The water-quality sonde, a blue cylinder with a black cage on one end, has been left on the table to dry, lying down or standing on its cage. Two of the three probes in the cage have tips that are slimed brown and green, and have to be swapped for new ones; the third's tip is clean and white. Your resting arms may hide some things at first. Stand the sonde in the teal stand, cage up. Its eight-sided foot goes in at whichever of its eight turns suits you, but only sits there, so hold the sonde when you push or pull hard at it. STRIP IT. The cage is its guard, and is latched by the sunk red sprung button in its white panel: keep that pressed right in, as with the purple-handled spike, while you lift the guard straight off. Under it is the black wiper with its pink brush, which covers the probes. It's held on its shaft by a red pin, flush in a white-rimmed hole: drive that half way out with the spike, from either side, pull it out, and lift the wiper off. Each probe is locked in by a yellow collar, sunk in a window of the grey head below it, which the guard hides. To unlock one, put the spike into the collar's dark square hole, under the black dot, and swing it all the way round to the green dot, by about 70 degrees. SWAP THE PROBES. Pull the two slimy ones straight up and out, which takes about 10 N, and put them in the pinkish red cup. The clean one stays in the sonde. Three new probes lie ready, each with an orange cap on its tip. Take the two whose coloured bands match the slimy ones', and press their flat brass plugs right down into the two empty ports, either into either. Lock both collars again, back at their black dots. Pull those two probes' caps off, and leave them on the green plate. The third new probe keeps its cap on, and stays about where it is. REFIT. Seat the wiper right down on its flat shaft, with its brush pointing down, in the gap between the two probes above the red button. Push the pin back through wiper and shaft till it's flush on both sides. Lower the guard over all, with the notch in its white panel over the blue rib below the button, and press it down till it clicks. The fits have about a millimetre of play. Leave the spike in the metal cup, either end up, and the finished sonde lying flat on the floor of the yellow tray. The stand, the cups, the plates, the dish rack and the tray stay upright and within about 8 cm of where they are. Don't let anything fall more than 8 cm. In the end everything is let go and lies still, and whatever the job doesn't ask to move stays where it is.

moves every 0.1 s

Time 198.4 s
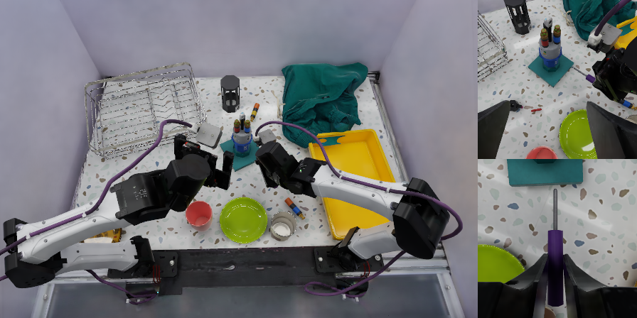C561 R522716360476574563590494543017 L485668347535537586593500463086

R477467535520504516490
R477466535521504516490
R477466535521504516490
R476466534521504516490
R477467534520504516490
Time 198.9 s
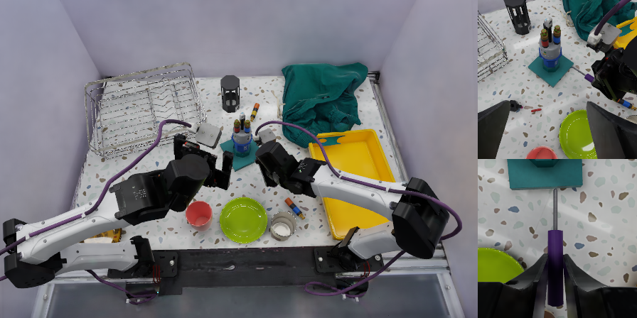C561 R522716361475573564591494542017 L485667347535537586593500463086

R478468531519504515490
R477468529517503515490
R476469526516502515490
R476471522514501515490
R478474519512500514490
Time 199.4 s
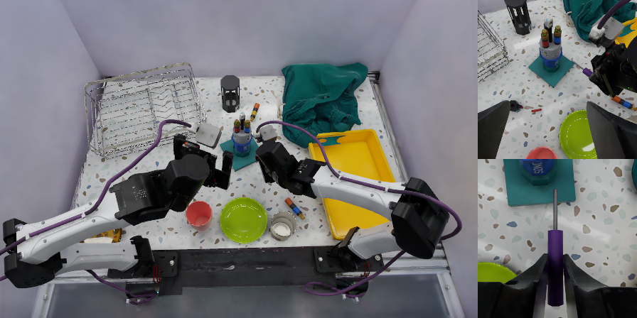C561 R521713365475567570592493539017 L485667347534537586593500463086

R480477516510500513490
R482479513508500512490
R484482511507500510490
R487485509505500508490
R490488506504500507490
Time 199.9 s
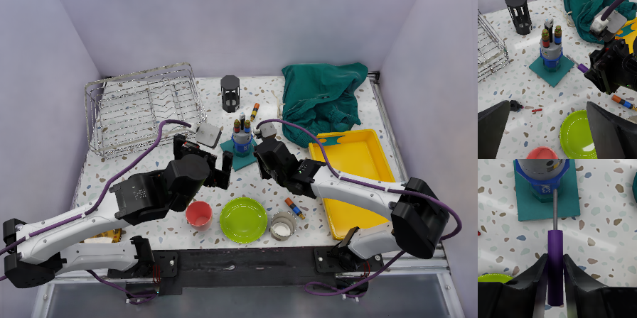C561 R517710368471561574592497538017 L485667347534537587593500463086

R493491504503500505490
R495494502502500504490
R497497501
hold
hold
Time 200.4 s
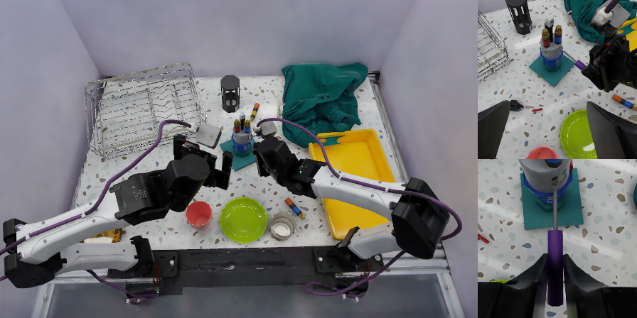C561 R516708369469557576592500538017 L484667347534537586593500463086

R501502498
R501502498
R501502498
R500502498
R500502498
R500502498
R499503501
R498503504
R498503505
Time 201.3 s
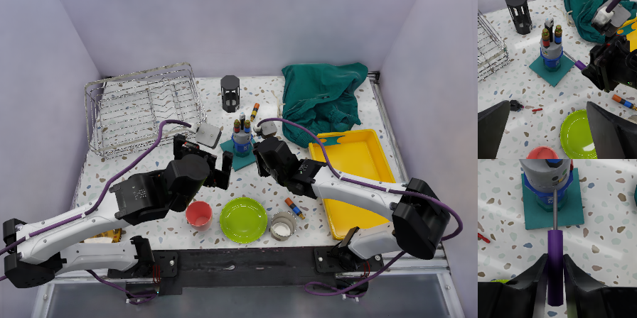C561 R516708369468557576592501538017 L484667347534537586593500463086

R498503504
R498502504
R497501504
R497501504
R497501504
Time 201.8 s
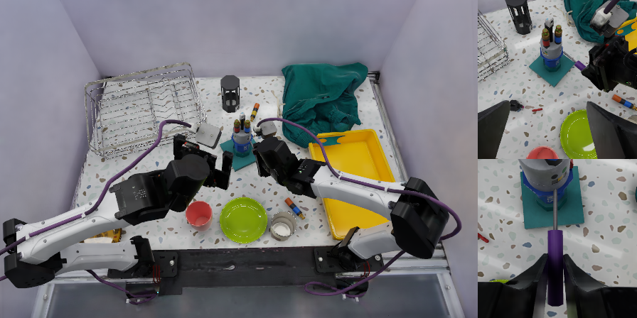C561 R516708369469558575592501538017 L484667347534537586593500463086

R497500504
R497496503
R497494503
R497493503
R498494503
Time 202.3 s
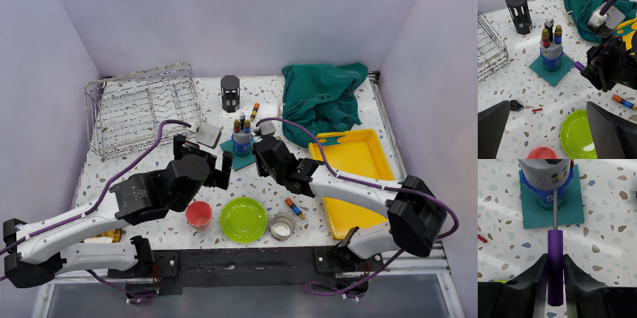C561 R515709369469558575593500538017 L484667347534537586593500463086

R498496502
R499498501
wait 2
R499499502
R498499505500499499490
R497500507
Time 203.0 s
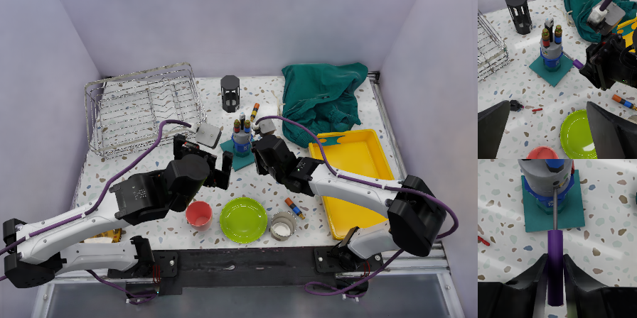C561 R515708370469557576592501538017 L484667347534537586593500463086

R498501508
R499502505
R499500502
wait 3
R498500503
R496500506
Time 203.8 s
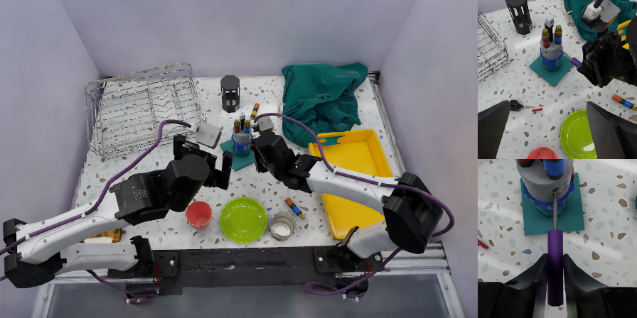C561 R514708372469558575592500538017 L484667347534537586593500463086

R496501509
R496502509
R498501506
R499501503
hold
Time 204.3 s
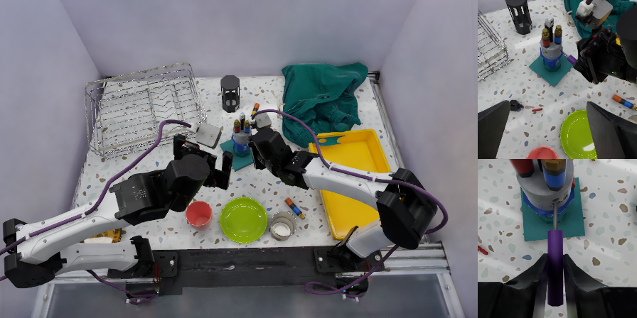C561 R513708375469558575592500539017 L484667347534537586593500463086

hold
R498500499499494500490
R496499498498488499490
R498499498499481499490
R498498497500475500490
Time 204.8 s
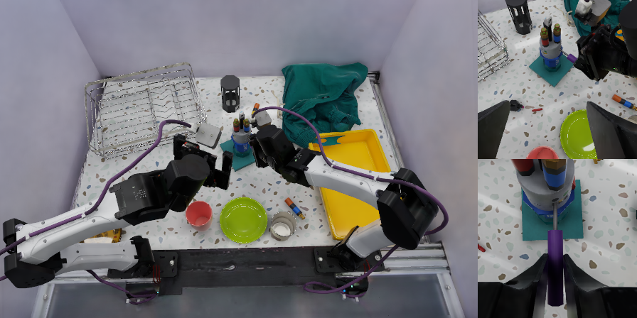C561 R513708376465559573590499543017 L484667347534537586593500463086

R501499497500472500490
R502500496500471501490
R503501496501470501490
R503502496501470501490
R503502495502470501490
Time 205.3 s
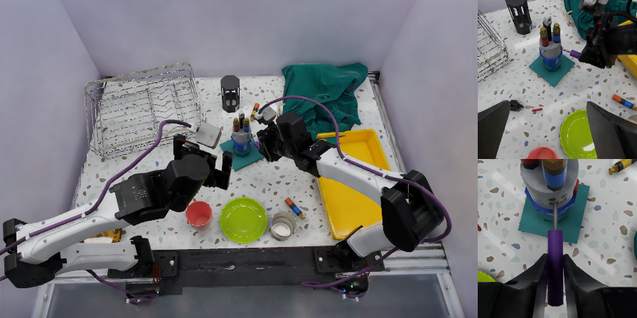C561 R517708379447560560575500566017 L484667347534537586593500463086

R503502495502470500490
R501503495501470500490
R501502497501470500490
R501502497499471500490
R502502496499471500490
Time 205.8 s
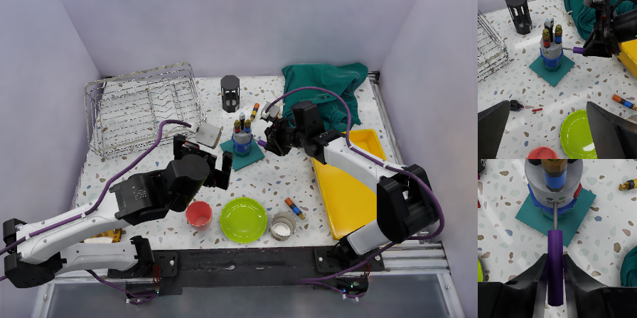C561 R521708382431560542551499586017 L484667347534537586593500463086

R502503496498471500490
R502503495498471500490
R502503495498471500490
R502504494497472501490
R502504493497472501490
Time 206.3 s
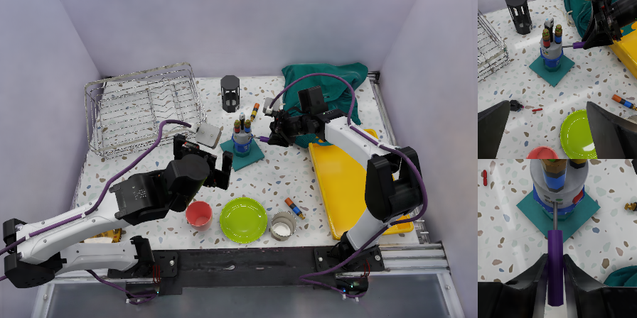C561 R523708387423560520524498597017 L484667347534537586593500463086

R502504492496472501490
R503503491496473501490
R503503490495473501490
R503502489494473501490
R503501488493474501490
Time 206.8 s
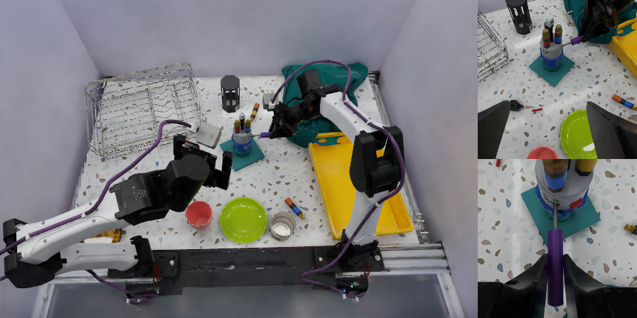C561 R523708392421561497495498600017 L484667347534537586593500463086

R502501490494479501490
R501501490494485501490
R501501491495490502490
R501501492494493502490
R500501493494495502490
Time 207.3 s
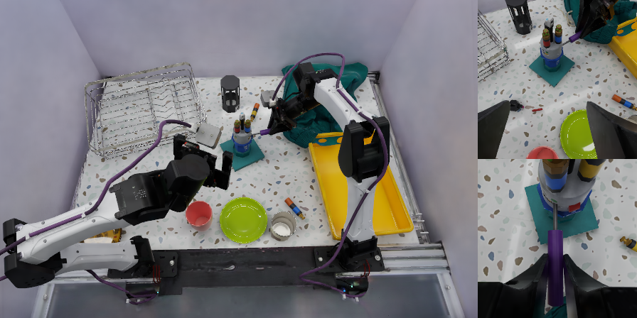C561 R523708394422561485479497598017 L484667347534537586593500463086

R500501495495496502490
R499500497496496502490
R499500500497496503490
R499500500498497503490
R499501499500497503490
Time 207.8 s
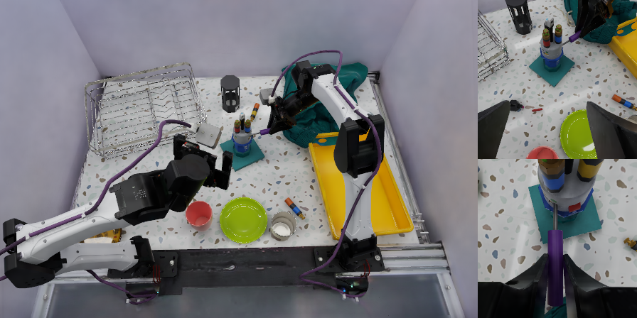C561 R523708394424562481477502597017 L484667347534537586593500463086

R499501499501497503490
R499501499501497503490
R499500502502505504490
R499499504504512504490
R504500498502512504490
R509499493501510501490
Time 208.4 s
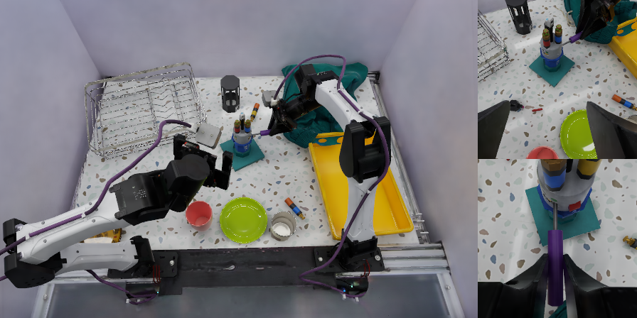C561 R523709394420559487482499598017 L484667347534537586593500463086

R516498490498506499490
R524498487495504499490
R530490487492505497490
R533481486491505496490
R529475484489509490490
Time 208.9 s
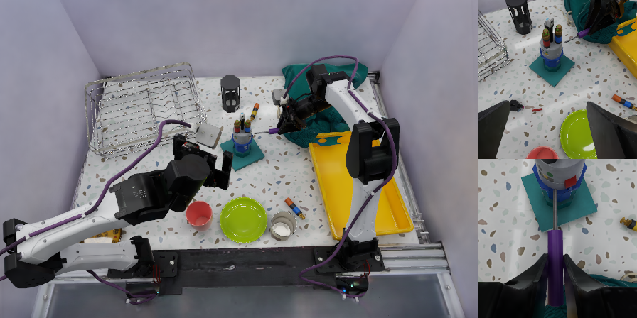C561 R531707396421560492489498599017 L484667347534537586593500463086

R521473479487512485490
R514476469484515482490
R511476463482518480490
R508475461483520481490
R507475461485522481490
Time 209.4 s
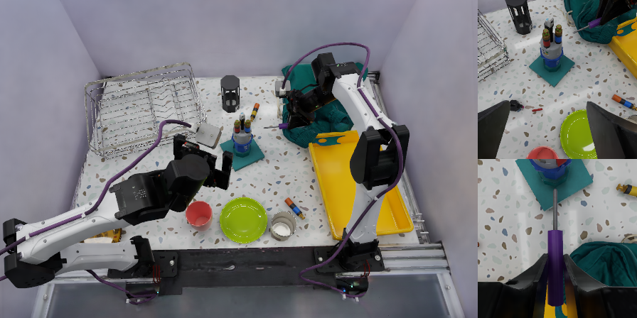C561 R537700395431573500503503600017 L484667347534537586593500463086

R508477461486524482490
R509479461487526482490
R510482461488527484490
R511485461488528485490
R511489462490529487490
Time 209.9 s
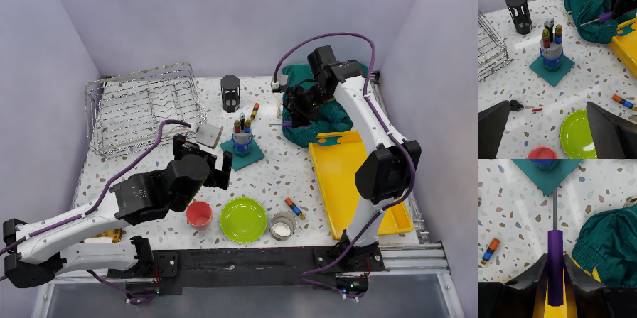C561 R539690388448584515531502595017 L484667347534537586593500463086

R510493464491530488490
R509496466493531489490
R508497472496531491490
R508499476498531493490
R508500478500532494490
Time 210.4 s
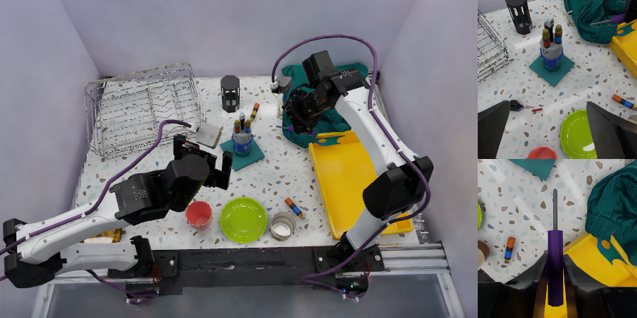C561 R542686381464589528558497582017 L484667347534537586593500463086

R507503479500532495490
R506505479500532495490
R506509481499532495490
R506512483499532495490
R506516485500533496490
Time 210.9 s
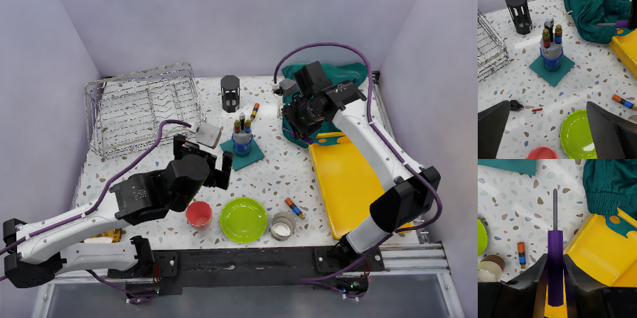C561 R542687376479590539579492560017 L484667347534537586593500463086

R506518487501533496490
R505520490503533497490
R504520493505533497490
R503524495507533498490
R503526496508533498490
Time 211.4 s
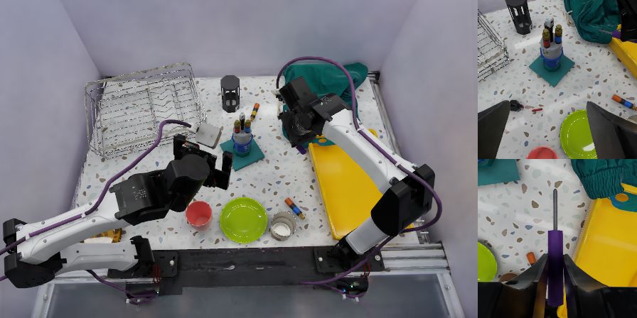C561 R542694375495589545593488535017 L484667347534537586593500463086

R503527496510532499490
R503526497512532499490
R503527498514531500490
R503526499515531500490
R504527500517530501490
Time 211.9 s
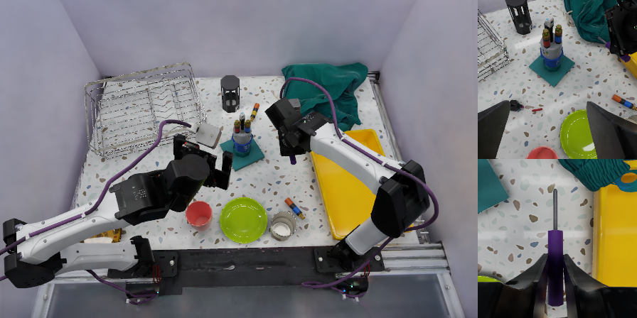C561 R540706374511584554599485502017 L484667347534537586593500463086

R504526500518530501490
R505529500519529501490
R505529500520528501490
R505530500521527502490
R506530500522526502490
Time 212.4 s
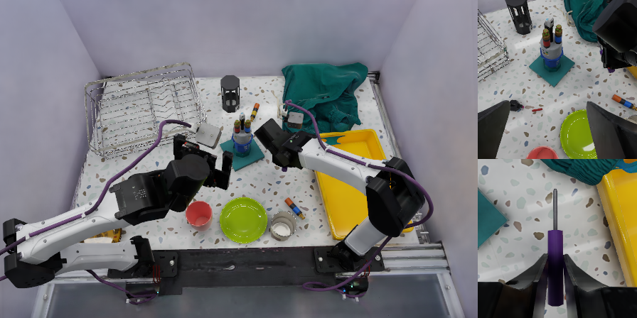C561 R539715374522575562597491476017 L484667347534537586593500463086

R506529499523524503490
R506528500523523503490
R506528498520519502490
R507526498518515501490
R508520496514511500490
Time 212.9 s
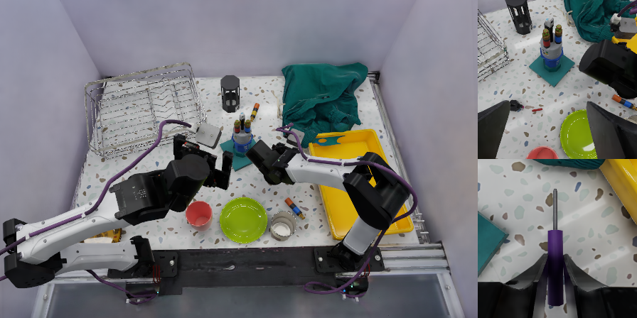C561 R537728374532563571590503457017 L484667347534537586593500463086

R511517495510508498490
R512514494506506496490
R514514492503504494490
R516514489501503493490
R517513488501503492490
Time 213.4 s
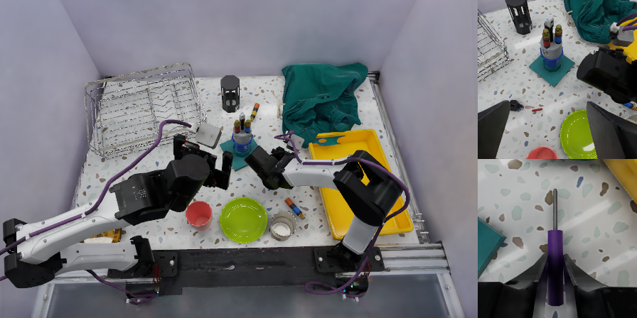C561 R537733375533561572589507454017 L484667347534537586593500463086

R517513488501503492490
R516513488500502492490
R517513487500502492490
R516510488500502492490
R515507489501502493490
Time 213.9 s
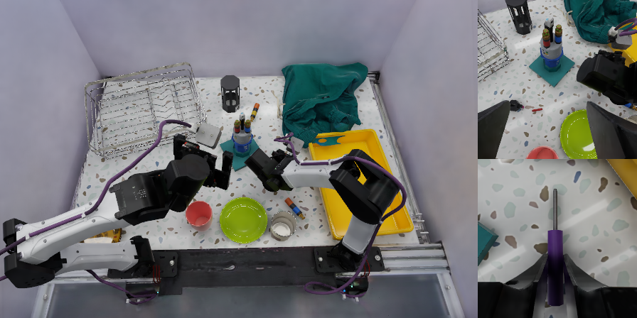C561 R537735374533562571589505454017 L484667347534537586593500463086

R515506489501502493490
R515505489501502493490
R515505489500502493490
R515504489500502492490
R514503490501502493490
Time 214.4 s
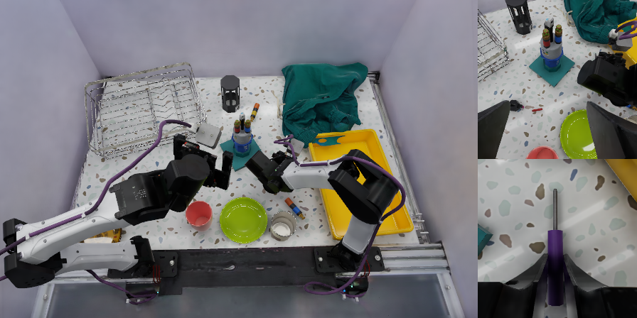C561 R538736373534561572589504454017 L484667347534537586593500463086

R511502493501502494490
R509501495500502496490
R505500498
R503500499
hold
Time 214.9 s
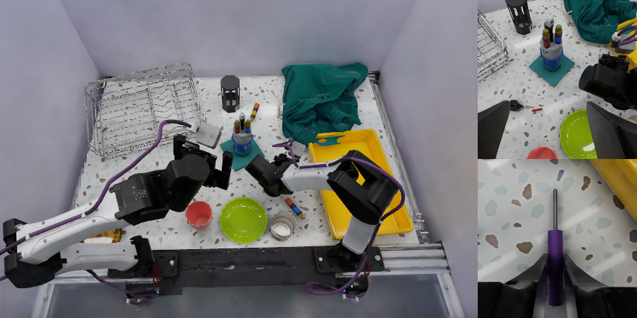C561 R541737371539558571588500453017 L484667347534537586593500463086

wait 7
R498500501
hold
R498500501
R498499501
R498499501
hold
R498499501500500501523
R498500501500500501523
R498500501500500501521
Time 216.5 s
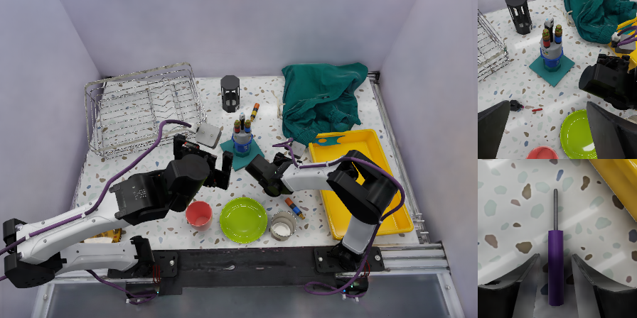C561 R541737371539558571588499453038 L484667347534537586593500463086

hold
hold
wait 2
R503486495496499498500
R507473490492497495500
R507472489492497495500
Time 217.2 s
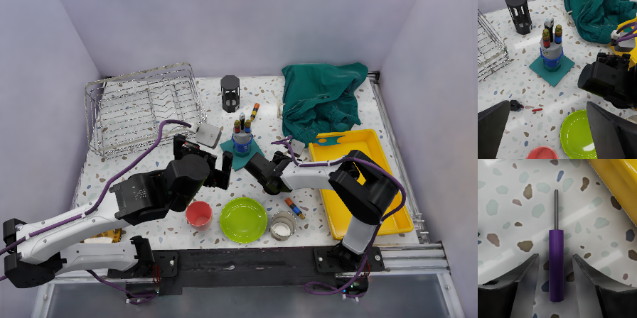C561 R541734371539560570588497453039 L484667347534537586593500463086

R506471490488493498500
R505478490482489499500
R504480491477485501500
R503478493476483502500
R501475492476480504500
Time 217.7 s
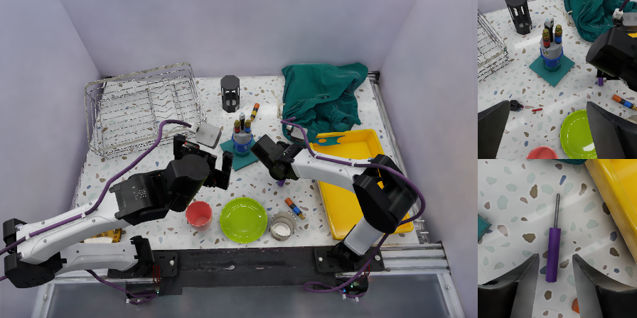C561 R541724371530573562593493463039 L484667347534537586593500463086

R501475491477478505500
R501475491479476506500
R501474491480475507500
R499473491483473509500
R498471492485472510500
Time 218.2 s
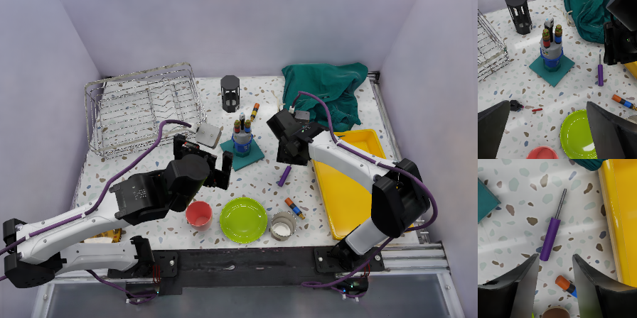C561 R542716372514586550598494482039 L484667347534537586593500463086

R498471492488471511500
R497469493491470512500
R496469493494470513500
R496468494496470514500
R495467495499470515500 L509505503500500499460
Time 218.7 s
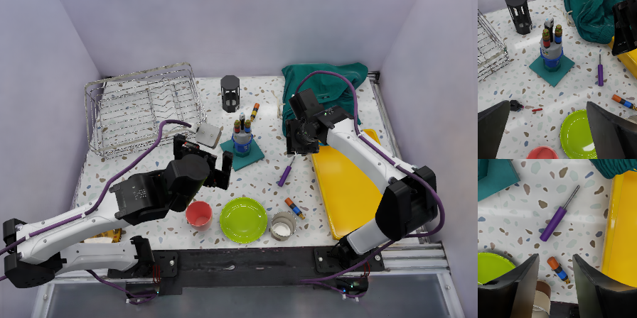C561 R544705372488591539599509511039 L485667347534537586593500463081

R495466496502469515500 L517509506499501498460
R494469496504471514500 L528518510499502497465
R494470495506473514500 L534525512498503496493
R493473495506476512500 L536529511497503497500
R493473496508477512500 L534533513496503498500
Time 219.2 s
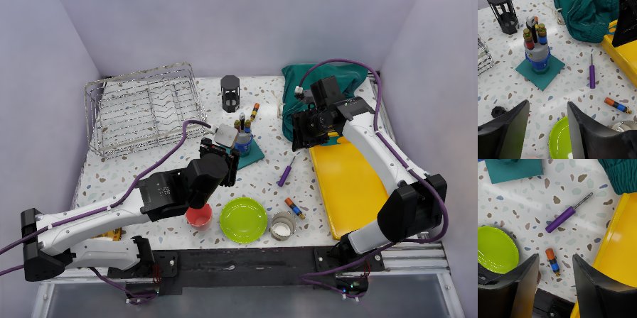C561 R545697373467588534591521535039 L495674350537538585592499460041

R493472498509478512500 L531531514497502498500
R494473498510479512500 L528532513497502498500
R495471498511479512500 L528535513496502500500
R494471498512479513500 L528536513496502500500
R493471498513480512500 L526534513496501500500
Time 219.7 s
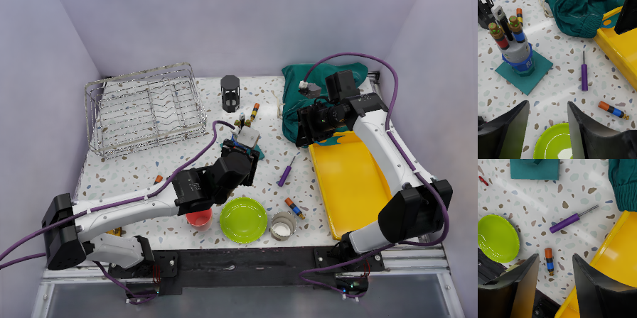C561 R546691374452581533581527552039 L507686355539543582591498458041

R493471498514481512500 L526535513496501500500
R493470498515480512500 L526535513496501500500
R493470498515481512500 L525532513496501499500
R494470498516481512500 L527531514496501499500
R493470497517481512500 L529527515497501498500
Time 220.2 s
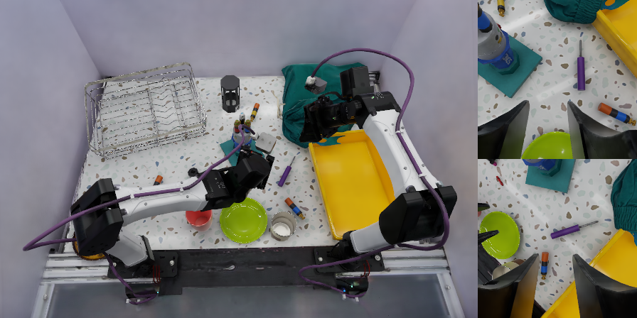C561 R546685375439572533569528567039 L516702359538550578590501456041

R493471497517482511500 L529522515497501497500
R493469497518483511500 L530522516497501497500
R493469498519483512500 L530522516497501498500
R493469498519483511500 L529521516497501498500
R494468498520483511500 L529524516497501499500
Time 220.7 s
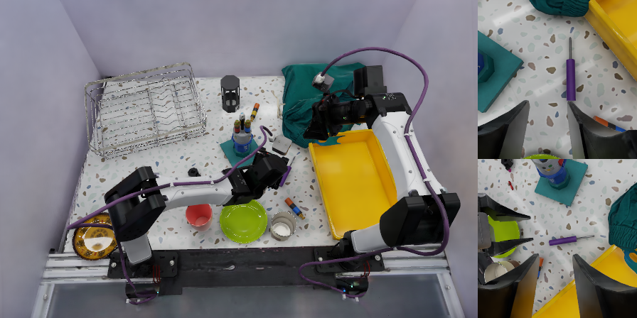C561 R547679375429562533557524579039 L526714363538555575589501454041

R493468499521483511500 L528526516497501499500
R493469498521484511500 L527524516497500499500
R493470498521486510500 L524522515497500498500
R493471498520487509500 L520517513497500498500
R493474498518488509500 L516512513
